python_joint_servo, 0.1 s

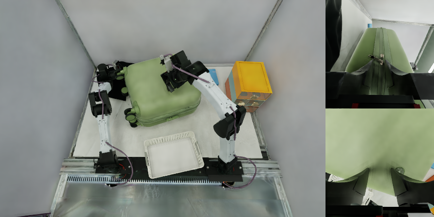R joints 35 114 126 -64 -3 -6, 380 -23 256, 46 41 -79, 68 -74 1, 57. L joints 12 160 126 29 77 -89, 605 251 113, 41 -91 -1, 8 2 100, 30. Camera -161 2 956, 49 3 -87, 1 -100 -3
right.servo_j([0.610, 1.981, 2.194, -1.118, -0.053, -0.099])
right.gripper.move(0.057)
left.servo_j([0.201, 2.794, 2.198, 0.514, 1.347, -1.559])
left.gripper.move(0.030)

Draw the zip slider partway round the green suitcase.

right.servo_j([0.607, 2.006, 2.159, -1.165, -0.057, -0.099])
right.gripper.move(0.058)
left.servo_j([0.202, 2.785, 2.187, 0.514, 1.328, -1.553])
left.gripper.move(0.029)
